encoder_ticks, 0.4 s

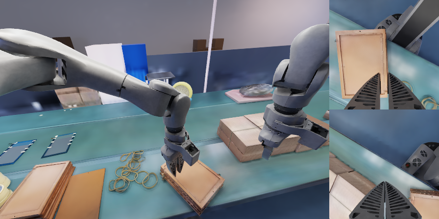R joints 85 -52 -163 -128 -58 61 22, 237 -341 205, 14 -18 -97, -64 73 -22, 0. L joints -35 26 116 -121 -21 38 -58, 244 0 119, 3 -2 -100, -63 77 -4, 19. Base. Camera -115 26 632, 87 3 -50, 1 -100 -4
3017,1456,196,596,1390,2740,2297,0,1650,2340,3370,666,1813,2477,1388,19,0,0,2048

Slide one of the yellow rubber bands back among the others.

3017,1456,196,596,1390,2741,2297,0,1638,2343,3432,775,1887,2308,1446,20,0,0,2048
